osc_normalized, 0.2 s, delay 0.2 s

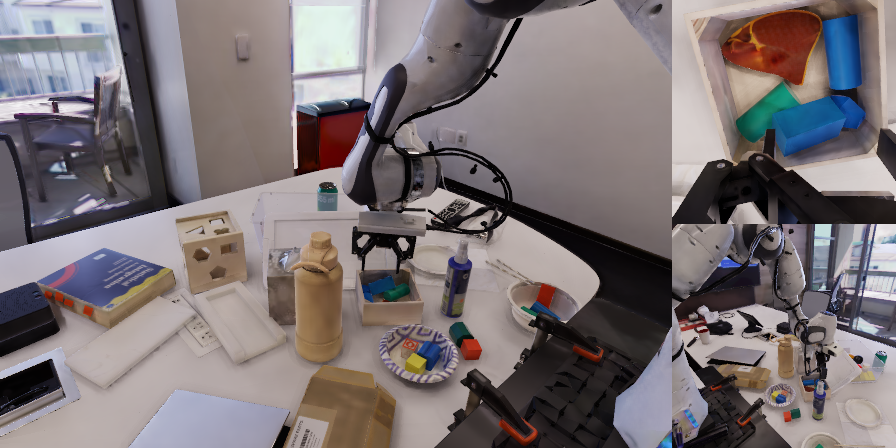R 576 -122 82, 0 2 -100, 74 68 1, 74. Camera 35 516 639, 65 -60 -47, -67 -75 2

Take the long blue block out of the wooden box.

[-0.002, 0.002, -0.002, 0.003, -0.003, -0.011, -0.69]
